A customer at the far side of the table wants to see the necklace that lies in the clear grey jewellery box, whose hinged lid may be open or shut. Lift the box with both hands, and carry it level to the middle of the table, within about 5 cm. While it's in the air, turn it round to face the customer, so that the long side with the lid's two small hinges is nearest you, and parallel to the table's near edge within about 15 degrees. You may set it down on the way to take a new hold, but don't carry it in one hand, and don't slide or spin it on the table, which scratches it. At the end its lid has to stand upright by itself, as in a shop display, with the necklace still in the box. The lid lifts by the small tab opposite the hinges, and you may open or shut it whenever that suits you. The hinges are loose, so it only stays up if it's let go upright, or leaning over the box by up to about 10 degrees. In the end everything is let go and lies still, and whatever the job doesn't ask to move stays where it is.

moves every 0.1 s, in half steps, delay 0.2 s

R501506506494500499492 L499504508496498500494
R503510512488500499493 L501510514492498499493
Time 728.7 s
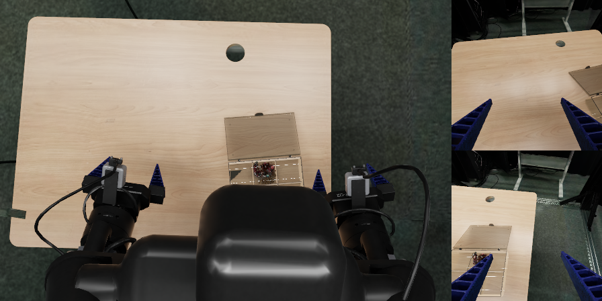C581 R566805289492557582599497512104e577743172 L453806293513557581599499485104e438745175

R503514528480502498480 L501514532486496501480
R505522537470502497483 L500522540478494500484
R502520542468500499474e536578606 L510520545478492498475e483566579
R500520540468500497482e537570618 L514522541478492500482e474560586
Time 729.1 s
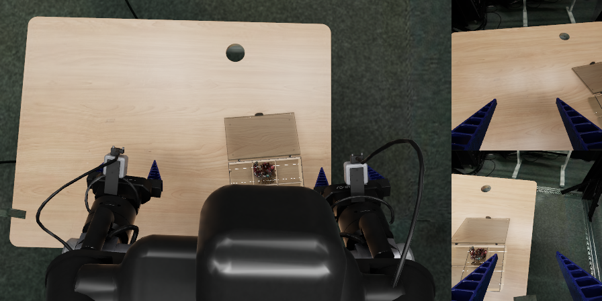C581 R566810292494571570599498512082e579751181 L453811297510567573599497489083e439752182

R499526534468500495473 L527528533478496500473
R493526530466502497481 L532528527478496500481
R490528525466502497475 L541528516478494500475
R486528523466500497483e513520620 L549528513480494498483e499530574
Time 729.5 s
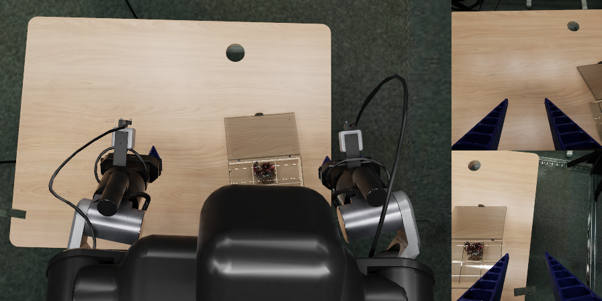C581 R566816298496587549599499511048e584764205 L457817303506579561600496495048e438764199

R483530514466502499487e516508612 L560530501478494498487e491522572
R483530510466500497494 L561530496480496502495
R488518505480500498500 L545518496488498499500
R484516503482500498500 L543516490490498499500e497506536
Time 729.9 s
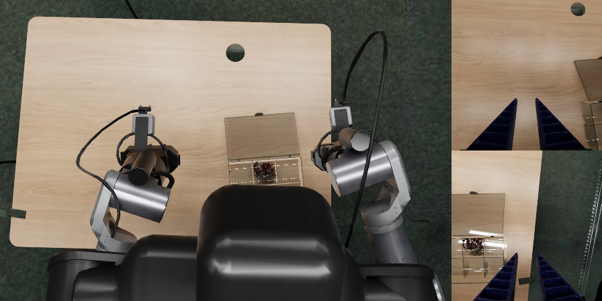C581 R563822301498597526599500510027e585767227 L468823304504588548600495501027e440769212

R480524494474500498500e508488567 L554522483486496501500e500508544
R478520498478500500500e516484566 L558520485488500501500
R486520495478500496500 L558518481488498499500
R479520492476500496500 L560520475488498501500e517506534
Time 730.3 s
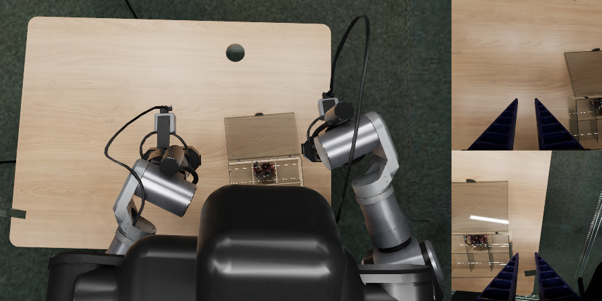C581 R559826300498599511600501510026e584766239 L477826301503591541600495503027e444771220

R475520492478500498500e493486554 L565520474488498501500e510504541
R486512495488500499500e515482537 L537514485494500501500
R490512495488500497500 L539512486494500499500
R483514490484500499500 L548514478492498499500e511502529
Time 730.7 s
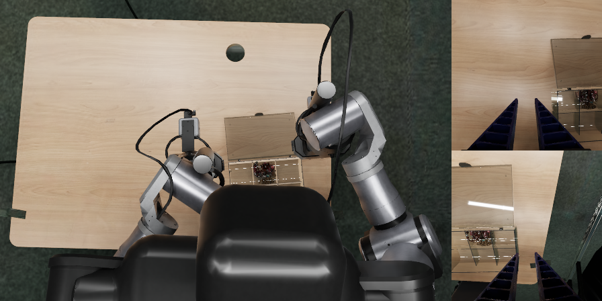C581 R555830299500600497600500509026e583764249 L489830296503594534600495506027e448772225

R479514490486500499500e497486536 L554512477492500499500e507500537
R487512491488500499500e509482533 L538512483494502503500
R498506498494498497500 L521506490
R496504498496500500500 L517504492e490498525
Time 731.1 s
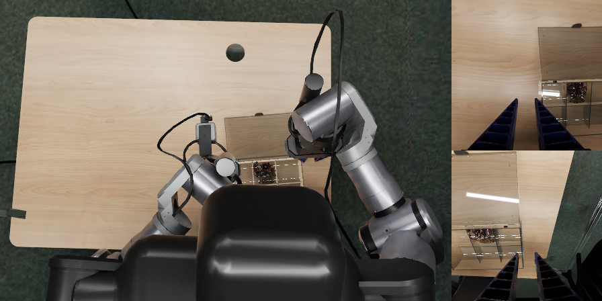C581 R552832297500599487600501509026e582762255 L498832292502596529600495507027e450772230

R492506497494500499500 L519506490498498500500e485498533
R490506497494500499500e510482527 L519506492
R492504495494500499500e518478528 L515506493498500502500
R502504500 L513504493e493496530
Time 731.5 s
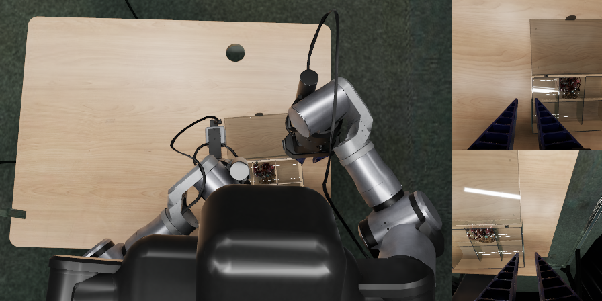C581 R550833296500599483600502508026e582760258 L502833290502596527600495508027e450772234

R496504500 L511502495e485496537
R496504498498500500500 L506502499500502502500
R496504498e512482521 L508504497
R494502497496500500500e516476526 L509504495e494496526
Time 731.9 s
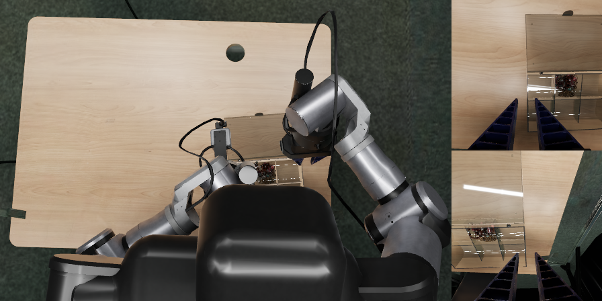C581 R550834295501598481600501508026e584758261 L504834289502596526600496508027e449772239

L508502497498500500500e489494533
hold
hold
hold
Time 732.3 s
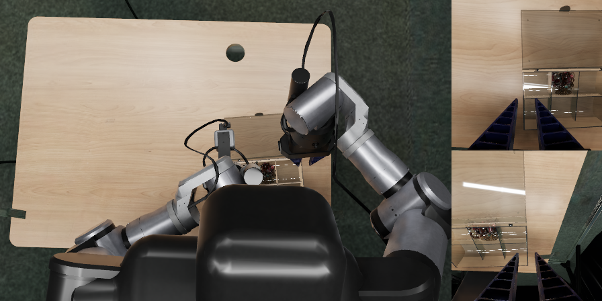C581 R549834295501598479600501508026e585755264 L506834289503597525600495508027e448771242

hold
R500510500 L496510500
R500520500 L496518500
R498536500 L496534498
R498548498e491498509 L495546493e487496515
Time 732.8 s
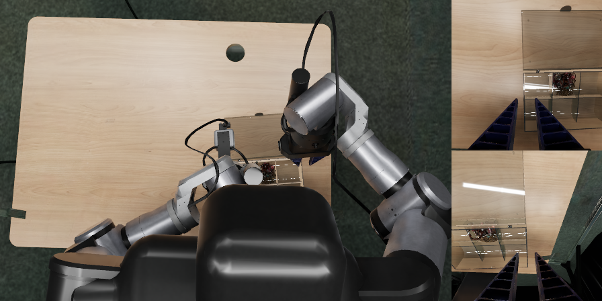C581 R549836295501598480600501508026e585755264 L506836289502597526600496508027e447771243

R500548496e491496509 L493548493e486494521
R506542499 L496542502
R500532498 L502532500
R500524498 L500526500
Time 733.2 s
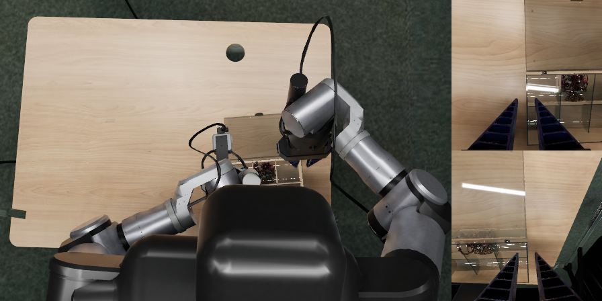C581 R549846295501598480600501508026e583756265 L505845288502597525600496508027e445770244

R500512500500498500473 L502512500500498500474e499496514
R500504500500498500473 L500504498500498500473e497496514
R498500502500498500488 L502498502500502500488
hold
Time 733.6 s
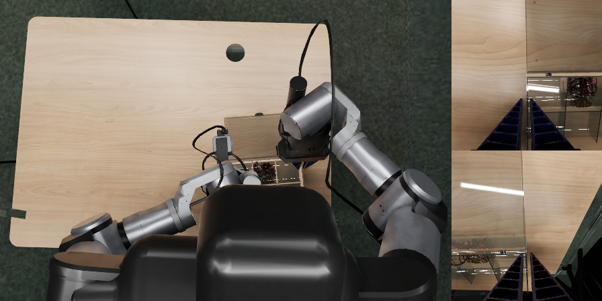C581 R549849295501598479600501509002e581756265 L505848288502597525599496509003e445770245

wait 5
R500498500 L500498500
R500490500 L500490500
R500480500 L500480502
R500458500 L500458502e488492523
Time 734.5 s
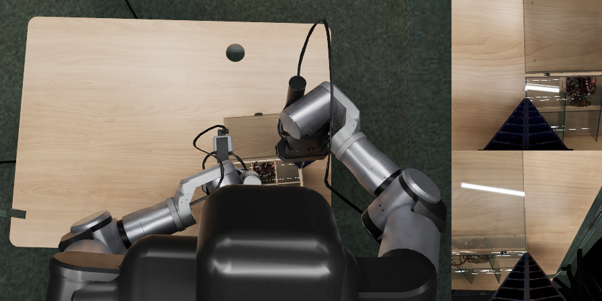C581 R549848295501598479600501509002e582756265 L505848288502597525600496509003e445770247

R500440500 L500438504e487490529
R500462502 L502460504
R502488502e510492505 L502488502
Re506494505
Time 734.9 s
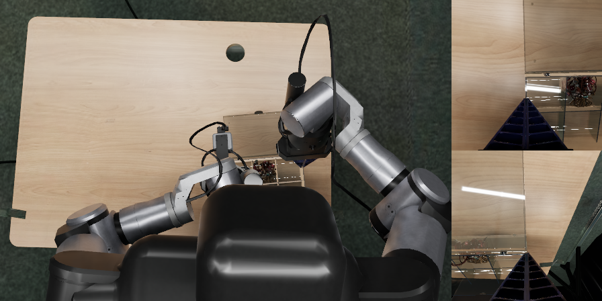C581 R549840295501598479600501510002e585755265 L505839288502597524600496509003e443769249

hold
hold
hold
R500500496500508500498 L499500508500504500498
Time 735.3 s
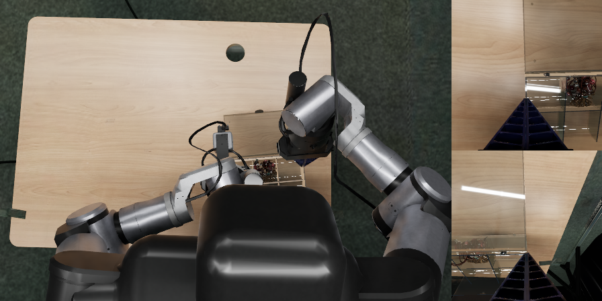C581 R549839295501598479600501510002e586754265 L505839288502597525600496508003e443768250

R499500494500514500498 L497500514500512500498
R497500490500522502498 L494500524500520500498
R495500486500528502498 L493500532502528500498
R493500483500532500498e521500486 L495500536502532500498e478478542
R492500483500534500498e521498486 L495500538500534500498e480476544
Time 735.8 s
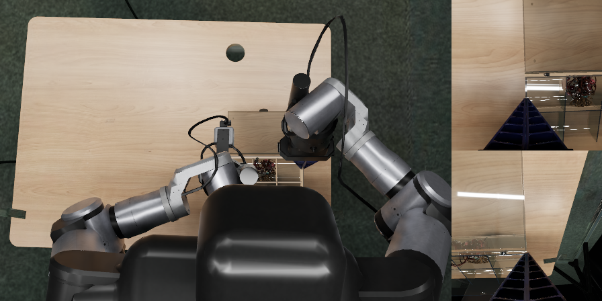C581 R548839293498598479600500494002e588755263 L504839292506597524600496494003e440767254

R490500483500534500498 L497500538500534500498
R488500481500534502498 L499500536500534500498
R486500483502534502498 L501500536500534500498
R484500482502536500498 L501500534500532500498
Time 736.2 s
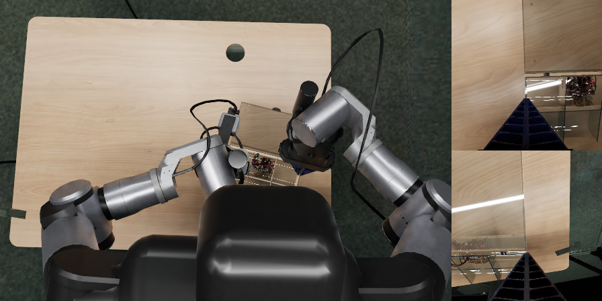C581 R546839289493598480595500469002e591756259 L503839299512597522595496468003e437762261

R482500482500536500498 L501500532500532500498
R480500482500534502498 L503500532500534500498
R478500482502534502498e511506473 L505500531502534500498
R476500482502534500498e509506473 L505500529502534500498
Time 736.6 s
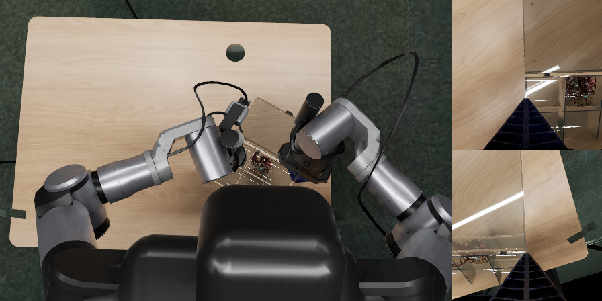C581 R543839285488598482584500445002e593758252 L504839306517597518583495445003e436758268

R474500482500534500498 L508500525500534502498
R471500483500534502498 L506500525500534502498
R471500485502536502498 L510500523500534500498
R469500485502536500498 L510502521500534500498
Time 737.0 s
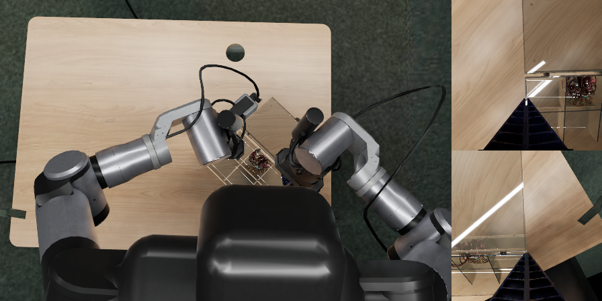C581 R537839281484598486567500425002e593761246 L505839311521597514566496425003e437754273

R467500485500534500498 L510502519498532500498
R465500487500534500498 L510500517498532500498
R465500489500536500498 L511500515500534500498e523494512
R465500489500536502498 L511500513500534502498e525494510
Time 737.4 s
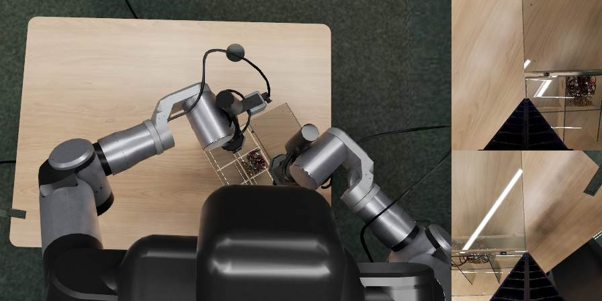C581 R530839278482598491545500411002e590764239 L507839315524597508544496410003e440751278

R463502491500534502498 L511502509498532502498
R460502494502534500498 L511504511500532500498
R460508494500536500498 L511510507500532500498
R456512494500536500498 L510514503498534502498
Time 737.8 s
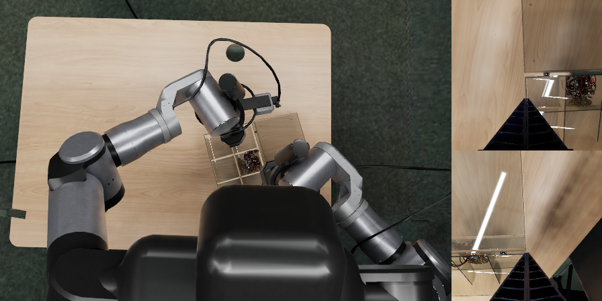C581 R523840276480598497520501402002e585767232 L510839318526597502519497402003e446749280

R468524497500524500498 L506526501498524502498
R482538498500514500498 L502538498498512502498
R492534497500508500498 L500536496
R498526498 L498528496
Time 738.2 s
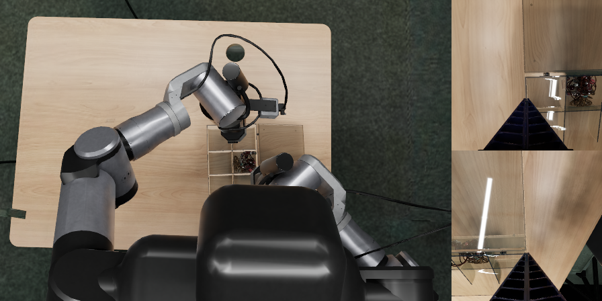C581 R516844275479598500501501400002e579769228 L512844319525597497501497400003e452748281

R500520500e511498511 L498522498
R500516500e513496515 L496518498
R502508500500498500524 L496508498500500500524
R500500498500500500524 L496502498500500500524
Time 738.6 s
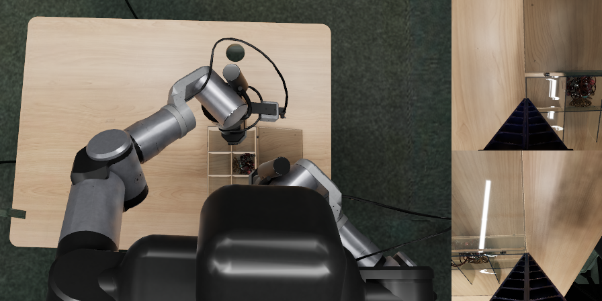C581 R516849275479598501500501400002e579769228 L512848319525597497500496400003e455749281

R500498500500500500516 L498502496498500500516
L500502496
R498474498 L500476498
R498448498 L500450500
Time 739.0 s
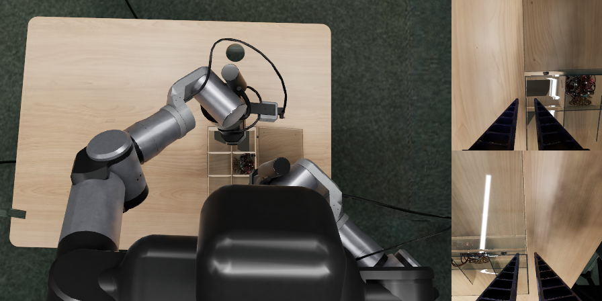C581 R516849275479598501500501400025e580769229 L512848319525597496500496400025e454749281

R496432504 L504432502
R500430504 L506428503e462472521
R497456506 L506456503
R497486506 L502486502
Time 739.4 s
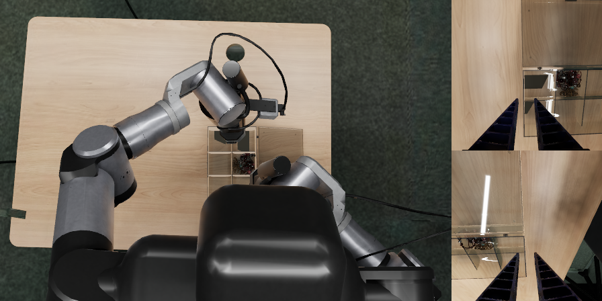C581 R516837274480598500501500400025e581769229 L512836318525597495501495400025e450747283

hold
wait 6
R504500502502494500500 L496500500500496500500
R508498505504486500500 L490500499500492500500
R515498511506476501500 L482500498500488502500
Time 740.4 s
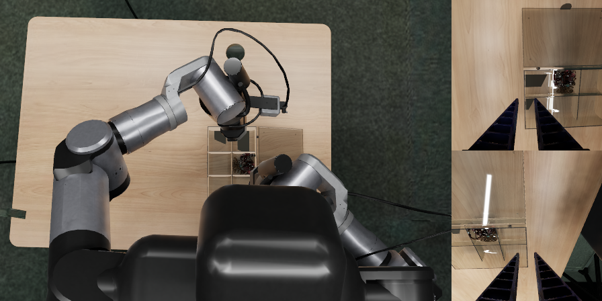C581 R516835275479598501502501400025e582768231 L512834319525597496501496400025e447745284

R517498514508468503500 L478498498500484502500
R521498516510464501500 L478496498498482502500
R523498516510464501500 L476498498498482502500
R519498516510464501500 L476498498500482502500
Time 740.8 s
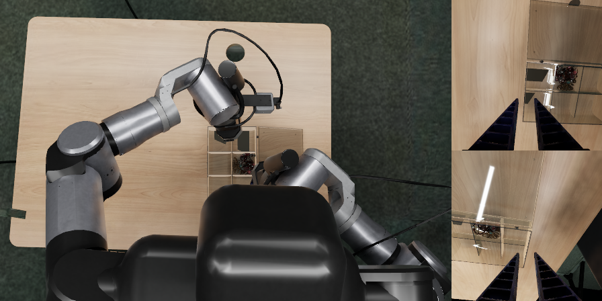C581 R520834277478598501524507403025e587766234 L507834319523597498513495401025e443745283

R521500516510464501500 L476498494498482502500
R517498516508464501500 L479498492498482500500
R518500518508466501500 L476498494498482500500
R516500520510464501500 L477498490498482502500
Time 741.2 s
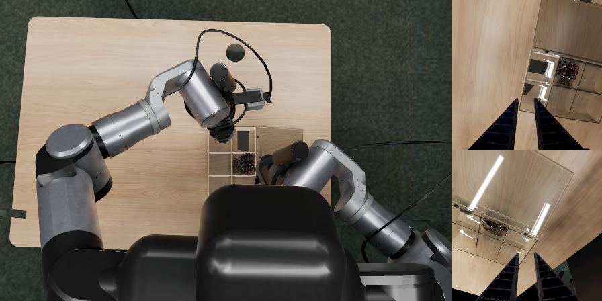C581 R524834281476597501549513414025e592763240 L502833318522597501526495404025e438745282

R518500520510464501500 L479498490500482502500
R512500519510464501500 L481500486500482502500
R514500521510464501500 L479500486498482502500
R510500521508464501500 L481498484498482502500
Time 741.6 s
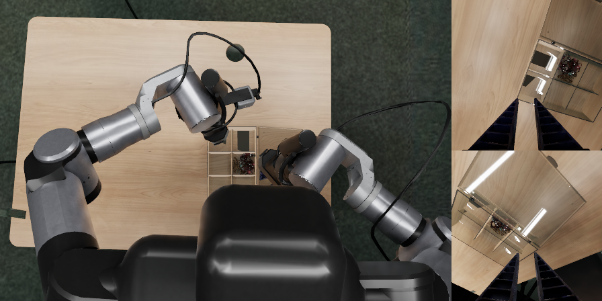C581 R527833285475597502570520432025e596760245 L497833316520598503540495408025e433746280

R512502523508466501500e500492520 L479498484498480502500
R510502521510464501500e500492518 L484500480498482500500
R508500523510466501500 L482500482498482502500
R508500525508466501500 L484500480498482502500
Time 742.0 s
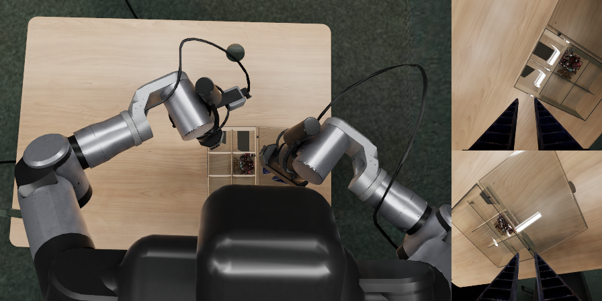C581 R528833289473596501586525455025e597757250 L492833313518598504552494415025e429746278

R506500523508464501500 L486498481500482502500
R506502525510464501500 L486500477500482502500
R504502522510464501500 L488500477498482500500e486514477
R504502522508466501500 L488500477498482500500
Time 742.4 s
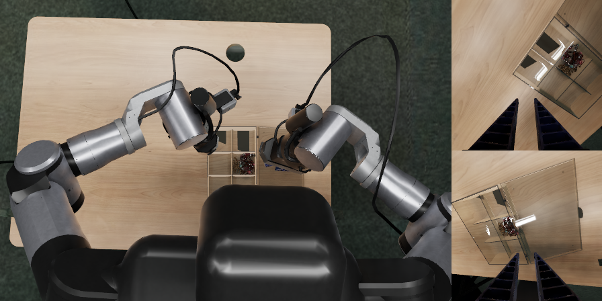C581 R529833295471596500594528482025e597754256 L489833309516599506564494423025e426748275

R502502524508466501500 L490500477498480502500
R500502524510464501500 L492500475498482502500
R496502522510464501500 L492500475498482502500
R496502522508464501500 L492502475498482502500
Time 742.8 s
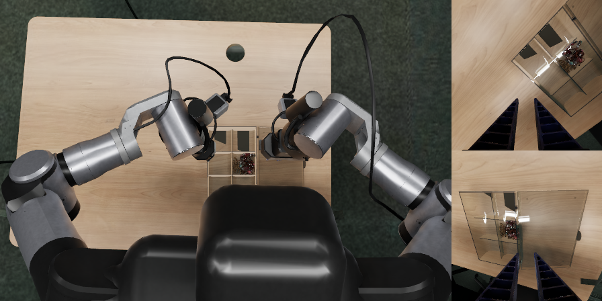C581 R530833300471596499595529510025e596752261 L487833305514599506574494433025e423750271

R496502522508464501500 L496500476500482500500
R494504524510466501500e482498516 L496500474500480502500
R492504521510466501500e481500514 L499502472498480502500
R492502521508466501500 L503502472498482500500
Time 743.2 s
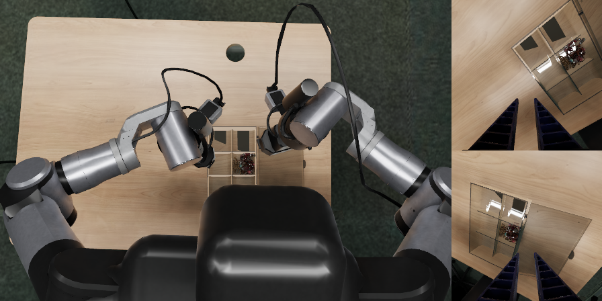C581 R528833304470595497588529537025e593750266 L485833300511599508583495445025e422752268

R492502521508464501500 L502502474498482502500
R490504519508464501500 L504500474498482502500
R490504519510464501500 L507500472498482500500
R488504519510464501500 L507502472498482500500
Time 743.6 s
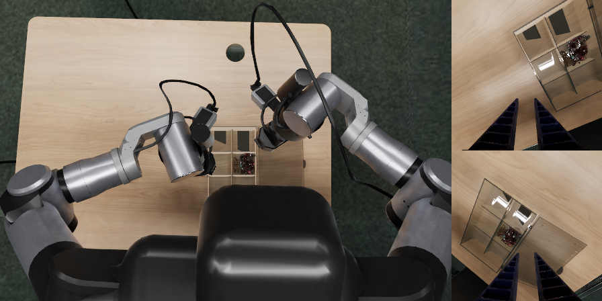C581 R526833309470595496575526561025e589749270 L485833295508599508590496457025e422754265

R486504517508466501500 L509502473498482502500
R484504517508466501500 L510502475498482502500
R484504517510464501500 L510502475498482502500
R485504515510464501500 L510502475498480502500
